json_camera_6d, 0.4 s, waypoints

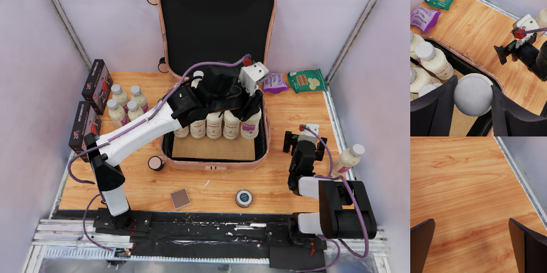R 386 20 995, 41 -64 66, 91 19 -37, 87. L 142 -97 758, 80 -19 57, 49 75 -45, 39. Camera 961, -2 -51 -86
{"right": {"position": [0.386, 0.020, 0.995], "rotation": [-0.109, -0.747, -0.656, 0.908, 0.194, -0.372], "gripper": 0.087}, "left": {"position": [0.142, -0.097, 0.758], "rotation": [0.337, -0.640, -0.691, 0.491, 0.745, -0.451], "gripper": 0.039}}

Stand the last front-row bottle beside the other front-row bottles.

{"right": {"position": [0.386, 0.020, 0.995], "rotation": [-0.109, -0.746, -0.657, 0.908, 0.195, -0.372], "gripper": 0.087}, "left": {"position": [0.002, -0.127, 0.692], "rotation": [0.198, -0.641, -0.742, 0.629, 0.663, -0.405], "gripper": 0.024}}
